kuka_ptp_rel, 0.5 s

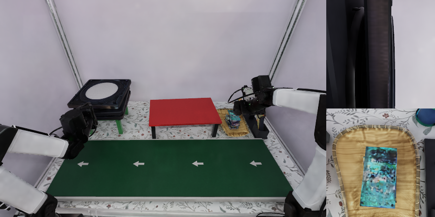R joints 3 99 73 -25 0 0, 459 -374 149, 63 3 -77, 5 -100 0, 80. L joints -17 83 26 55 -28 -91, 400 357 213, 98 18 -3, 2 1 100, 48. Camera -200 -4 667, 80 3 -60, 2 -100 -2

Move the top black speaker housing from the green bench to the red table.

R: GRIP(79.2)
L: PTP_REL {A1 7.58, A2 0.12, A3 0.14, A4 -0.14, A5 18.36, A6 -0.11}
L: GRIP(47.2)
